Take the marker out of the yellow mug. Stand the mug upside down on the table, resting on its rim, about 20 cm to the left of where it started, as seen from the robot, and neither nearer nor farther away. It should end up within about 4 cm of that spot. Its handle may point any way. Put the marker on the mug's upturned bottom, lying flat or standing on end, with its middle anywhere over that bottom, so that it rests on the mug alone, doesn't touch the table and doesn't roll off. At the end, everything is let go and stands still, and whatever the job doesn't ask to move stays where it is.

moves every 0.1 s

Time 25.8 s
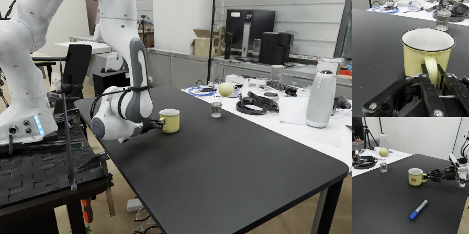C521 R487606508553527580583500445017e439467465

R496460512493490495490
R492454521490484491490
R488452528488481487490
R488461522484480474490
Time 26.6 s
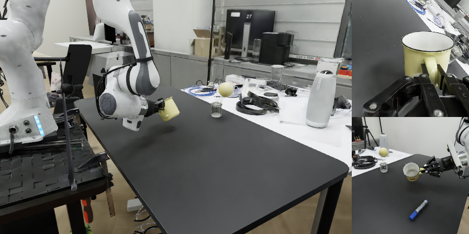C521 R486594515541534584581445483017e429455472

R494492500479481452490
R496491502477479447490
R497490503482482456490
R498490504481481452490
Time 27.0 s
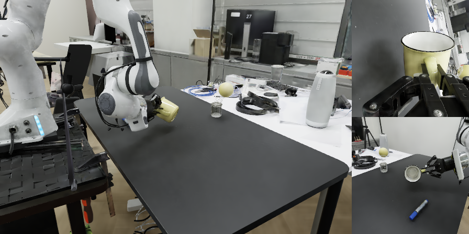C521 R484594514540537584544412517017e429455473

R499490504479479447490
R499490503484483456490
R499491502481482452490
R499492502478479445490
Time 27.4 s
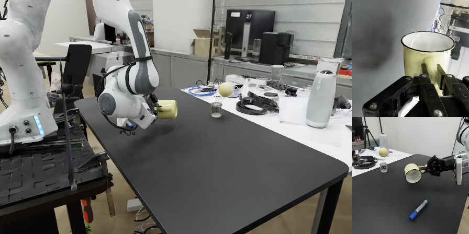C521 R484594515540537584494410542017e429455474

R499492502475477440490
R500492503475476439490
R496493515481479453490
R492493528487481467490
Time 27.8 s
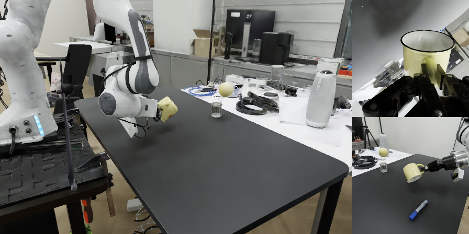C521 R484593516540537584442439554017e428455476

R489492540491482477490
R488492547492482481490
R492491540493486485490
R493491540493486486490
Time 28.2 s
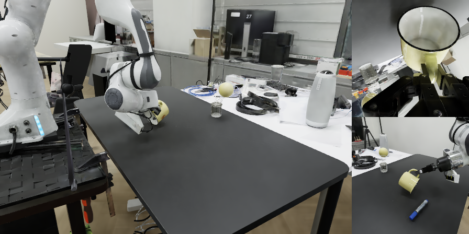C521 R479593528531539587424455547017e426454482

R494491541493485485490
R496492534494487487490
R494494537494486487490
R493496540494485486490
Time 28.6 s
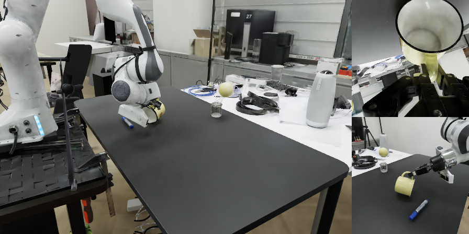C521 R476593539523542588414467538017e423453486

R494496535495487487490
R492498539495485487490
R491500541495484486490
R493500535496486488490
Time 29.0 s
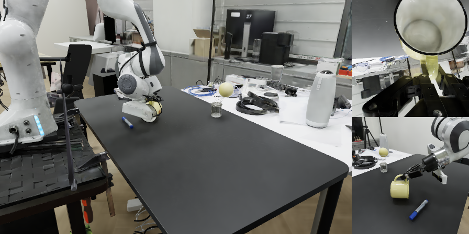C521 R473593550515545588406479527017e421452491

R493501536496486488490e494503520
R494501533496486489490e495504520
R495502531497486489490
R497503526498488491490
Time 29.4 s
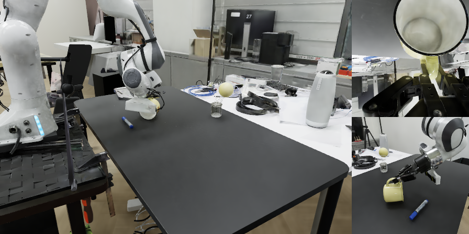C521 R469593560508548587402488516017e418452496

R499504521498490492490
R500505516499491493490
R501505514499491494490
R500505513500492494490e501508513
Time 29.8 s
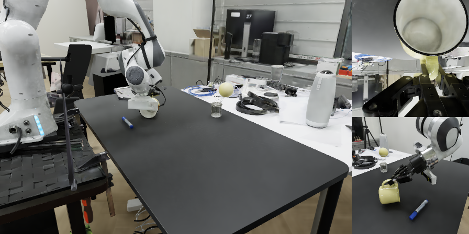C521 R468593564506550587401493510017e417453498

R500505512500492495490e501508514
R500505512500493495490
R500505513500493495490
R501505511500494496490
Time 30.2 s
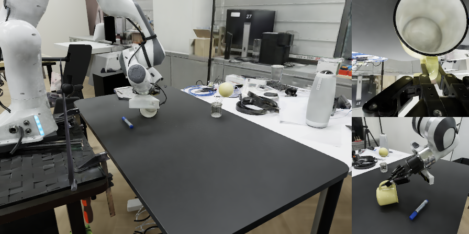C521 R467593568503551586400497506017e416453501

R502504507501495496490
R503505503501496497490
R503504502501496497490
R503504501501497498490
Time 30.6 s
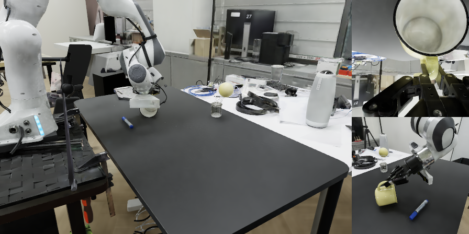C521 R467593569503551586400498504017e416454502

R503504501501497498490
R503504501501497498490
R502504501
R500504500
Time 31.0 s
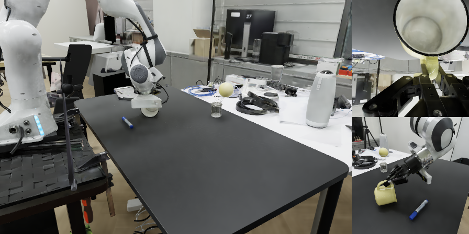C521 R468593569502550587400500502017e417454502

R499504499
R499504498
R499504498
R499504498
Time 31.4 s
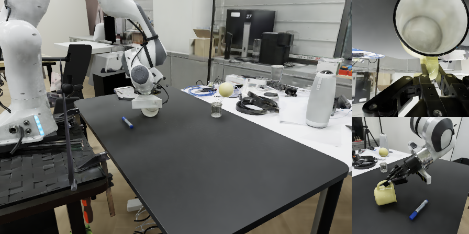C521 R468593569501549587400500502017e417455502

R499504498
R499504498
R499504495
R499504491
R498504483
R498504476
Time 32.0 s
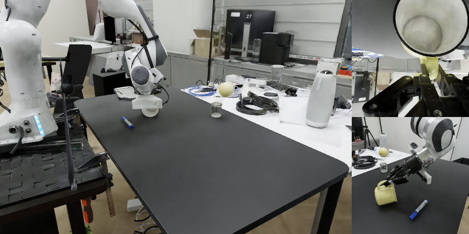C521 R468593569501549587400500501017e418455502

R498504470
R497505466e499497497
R495507465e498498498
R492508467
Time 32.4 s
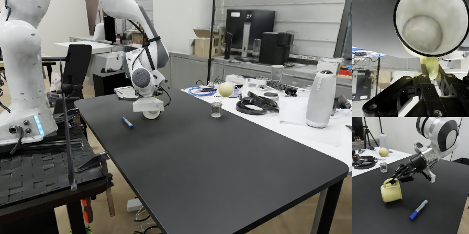C521 R470593561501548588400500501017e419455500

R490508474497500501490
R489510478497500501490
R489511480496500501490
R489512480496500501490
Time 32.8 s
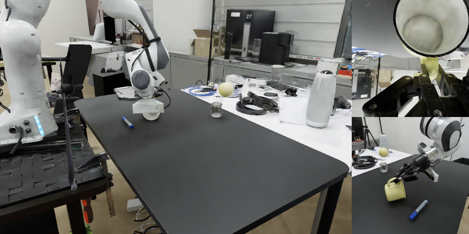C521 R470593558501547588400501501017e419455500

R489513479496501502490
R490513479496501502490e497502507
R490514478496501502490e498503508
R489515478496500501490
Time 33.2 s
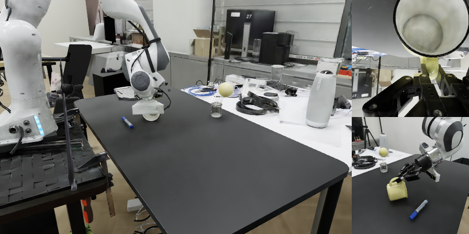C521 R470593555501547588400501501017e419455500

R500500500500500500490
hold
hold
hold
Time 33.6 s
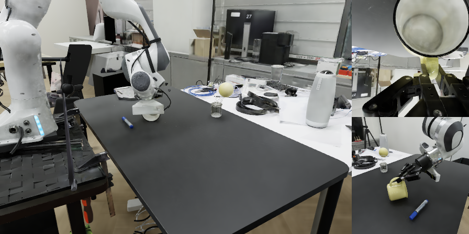C521 R470593555501546589400501501017e420455500

R500500501500500500514
R500500501500500500513
R500500501500500500513
R500498501500500500506
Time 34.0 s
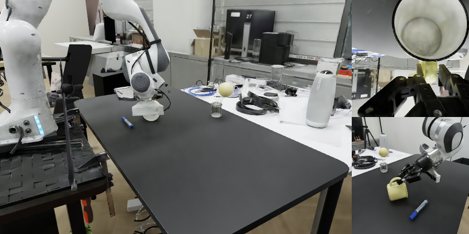C521 R470595555501547588400500501030e420456500

R501495502
R502493502
R501494501
R500494501
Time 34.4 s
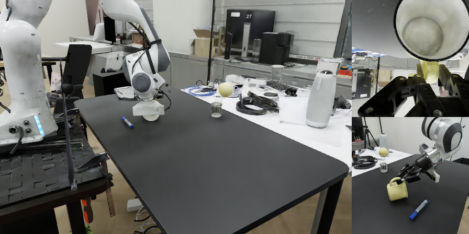C521 R470594555501547588400501500030e420456500

R500495500
R499495500
R499496500
R499498499497501501500
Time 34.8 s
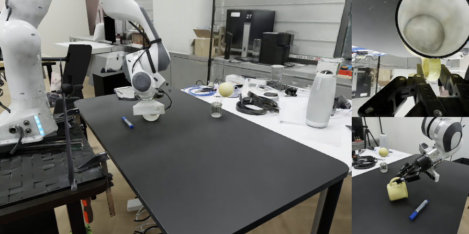C521 R471594556501547588400501500030e420455500

R498500498495501501500
R497501498490501501500
R496502498485500502500
R495502499481500502500
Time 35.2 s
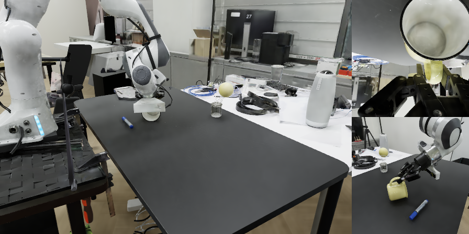C521 R472595554502554584400502501030e418454500

R495501501479500502500
R495500501478500502500
R496500500478500502500
R497500500478501502500
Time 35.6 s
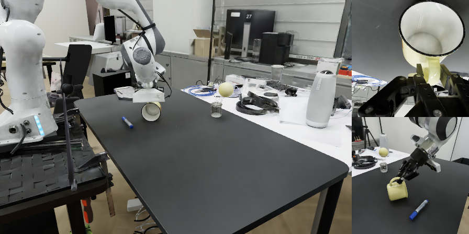C521 R471595554501574568400501501030e410449501

R499501500478501502500
R499502500478501502500
R500503501477501502500
R500503501477502501500
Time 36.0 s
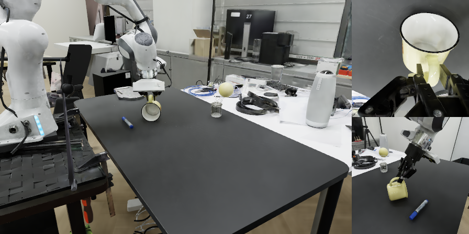C521 R472595553501588548400501500030e404447503

R500503501478502501500
R499503501478502501500
R499503499478502502500
R499503498477502502500
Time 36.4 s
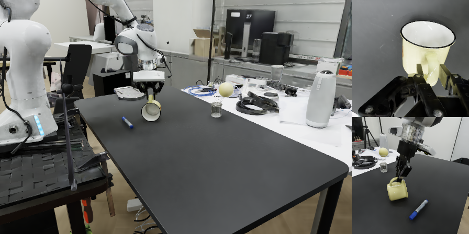C521 R471594553501596527400501500030e399447506

R500505497476502501500
R500507497476503501500
R500509496475503502500
R501510495474503503500
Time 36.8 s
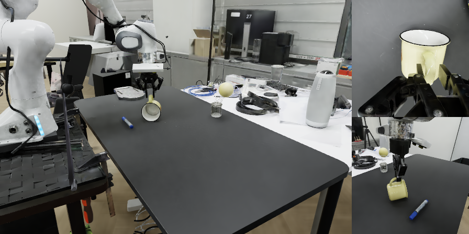C521 R470592553501600506400501501030e394448511

R503509494474502502500
R505508494473502501500
R506508494472502501500
R506507494472502501500
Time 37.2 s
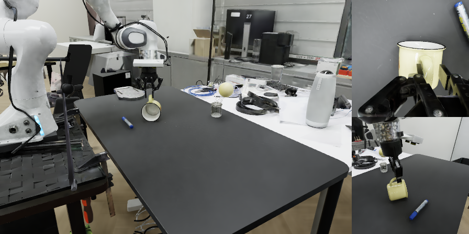C521 R469593552499599483400499501030e390453520

R507506495472502500500
R508506495471502499500
R508505495471502499500
R508505495472501499500e497547538
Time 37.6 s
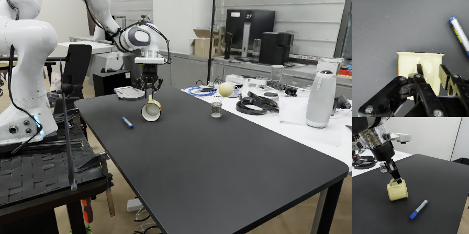C521 R470594552498592461400498502030e388462529

R508505496472501499500e500548536
R507504496477501498500
R506504498481501498500
R504504498487502499500
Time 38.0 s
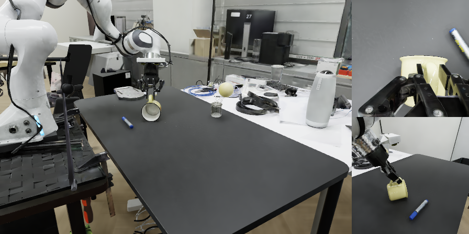C521 R471595551499584445400500502030e387470535

R503502498490502499500
R502500498493502500500
R501499498494502500500
R500499498495502500500
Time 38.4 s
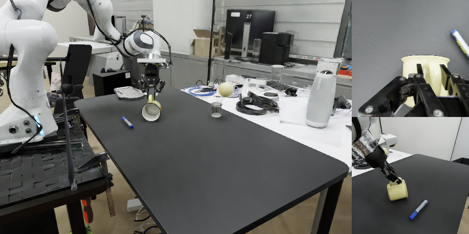C521 R472595551499582442400500502030e388473537

R499499498495502500500
R500500498496501499500
R500501499497500499500
hold
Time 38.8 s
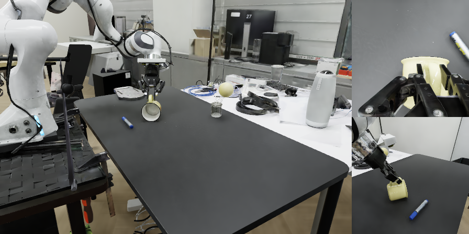C521 R471595551498580440400500503030e388474538

hold
hold
hold
R499498500
R499498500
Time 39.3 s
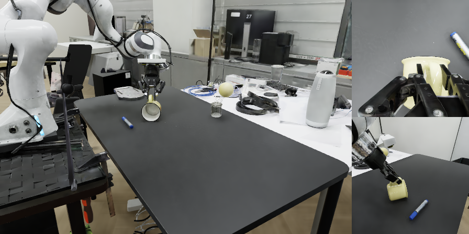C521 R472596551499579439400501503030e388475538

hold
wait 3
R499500498
R499500496
R498500493
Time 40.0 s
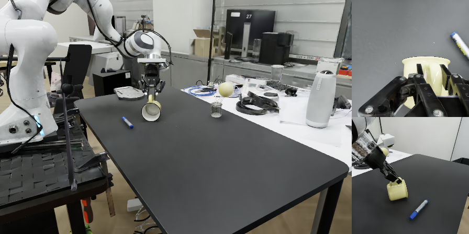C521 R472595551499579439400501503030e388475538

R498500493
R498500495
R498500498
R498500499
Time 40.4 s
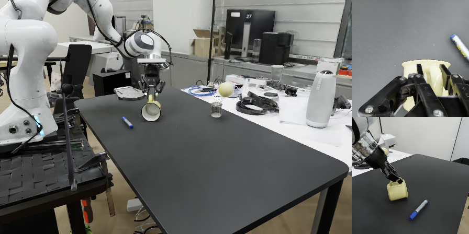C521 R472595549499579438400501503030e387475538

hold
hold
hold
hold
hold
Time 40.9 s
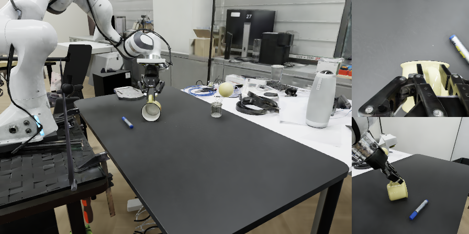C521 R471595549499579438400501503030e387475538

hold
hold
hold
hold
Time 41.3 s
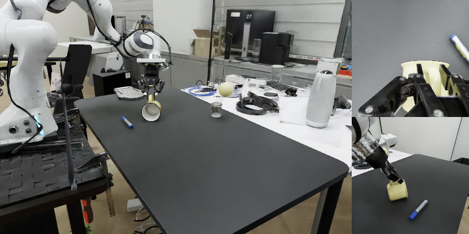C521 R471595549499579439400501503030e387474538

hold
hold
R500501501500500501470
R500501501500500500470
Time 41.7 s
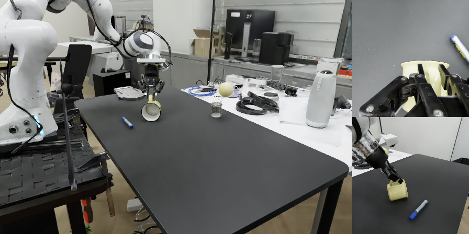C521 R471595549499580439400501503027e387474538

R500501501500500500473
R500501501500501500483
R500501500500501500484
R500501500500501500484
R500501500500501500483
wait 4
R500496501502501500490
R500492501504501500490
R500486501510501500490
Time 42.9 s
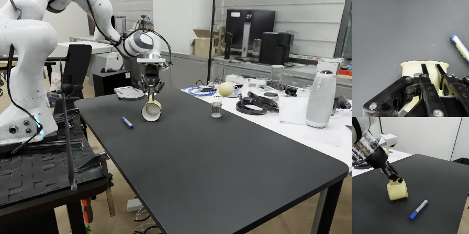C521 R472595549499580440400501503017e387473537

R499480502516501500490
R498479501523500500490
R495478499527500501490
R491481497530500501490
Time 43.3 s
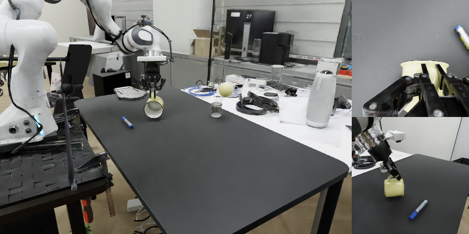C521 R474592550501590456400503504017e388464531

R488483496531500501490
R487486496531499501490
R487488496531499501490
R488490496532499501490
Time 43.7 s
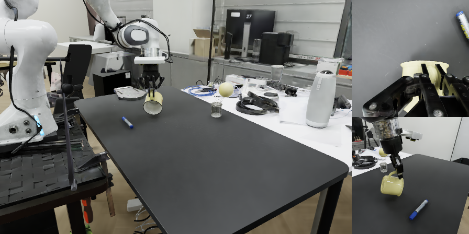C521 R473591549501598480400502505017e389453520

R489491497532498500490e517466442
R491492497532498499490
R493492497531499498490
R495493496530499498490
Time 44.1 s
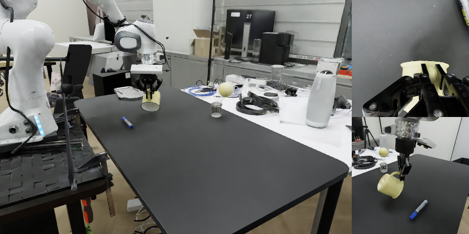C521 R469592549499599515400499505017e396446507

R496495495530498497490
R498499495529498496490
R500501495529499496490
R499505496529498496490
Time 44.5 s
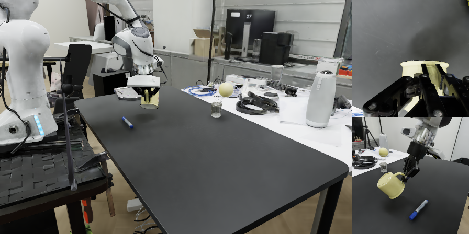C521 R468594547500590543400498505017e401445501

R500507499529498497490
R502513499529499496490
R503517499527499496490
R503518499520499496490
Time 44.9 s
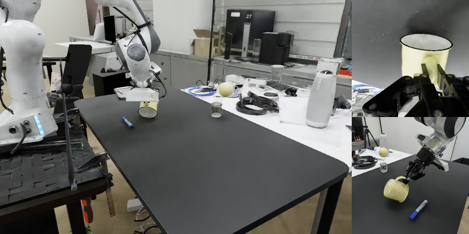C521 R467596547502574567400498505017e408447498

R503521498515499497490
R502522500512499498490
R501523500510499498490
R502524499509499498490
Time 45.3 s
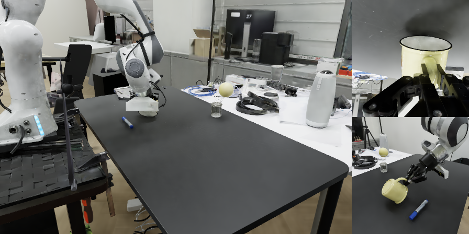C521 R466598547502563577400498504017e414451498

R503523499508499498490
R505523499507500498490
R505524499507500498490
R505522499505500497490e512529532
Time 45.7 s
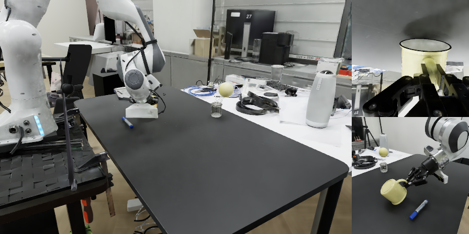C521 R466600547502556583400497505017e418454500

R506520498503499497490e508525530
R506517498500499497490
R506515499498499497490
R507513498498499497490
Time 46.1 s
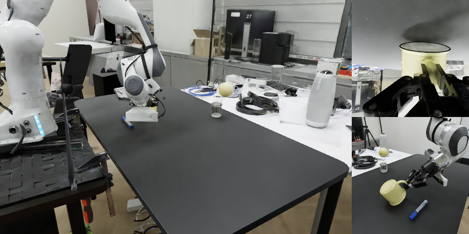C521 R466602547502554584400497504017e419458504

R507511497498499497490
R506510497498499498490
R504509497
R503505498
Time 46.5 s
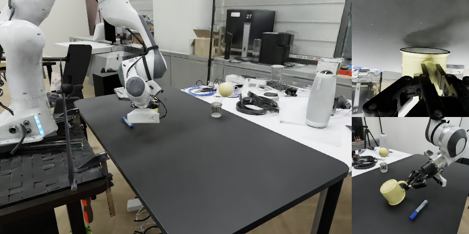C521 R467604547502555584400499503017e420460507

R501502499
hold
R500496501
R500496501
R500496501
R500496501
R500496501
R500496501
R500496501
R500496501
R500500500
R499503499
R499510498
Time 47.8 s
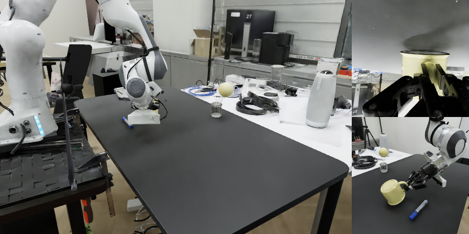C521 R467606546502555583400499503017e420461509

R499516497e498523529
R499518497e498525532
R498521497
R498523497
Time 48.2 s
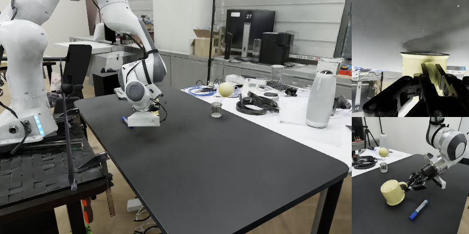C521 R467608547503553584400499504017e419465514

R499523496
R499523495e500526525
R499520496e497526526
R499521496
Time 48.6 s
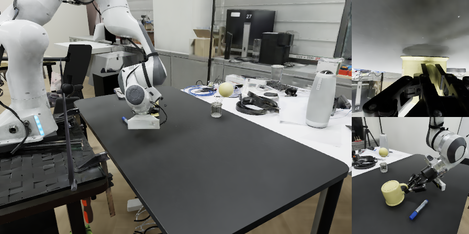C521 R467610546503553585400500504017e419469518

R499522497
R499520497e495525524
R500517496e496522520
R500515496
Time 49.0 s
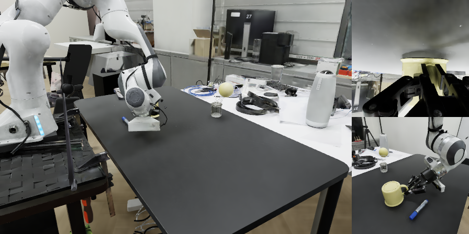C521 R467612546503553585400501504017e418473522

R499513496
R499511496
R499510496
R499509497
